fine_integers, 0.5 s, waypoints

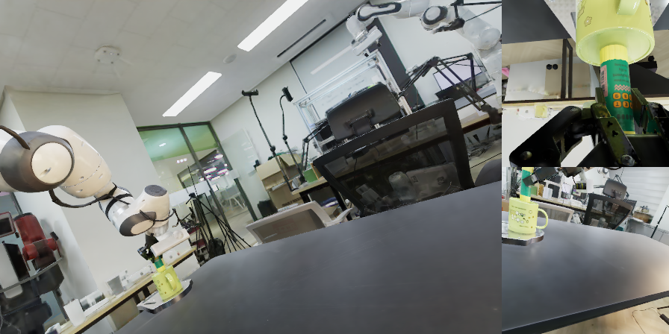R 679 500 153, 12 76 -64, -99 16 0, 31. Camera 179 -490 261, 80 60 5, 55 -71 -44
67853,50033,15315,-15354,18083,7277,3068

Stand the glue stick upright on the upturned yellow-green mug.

67536,49040,16066,-15437,18189,7225,5990
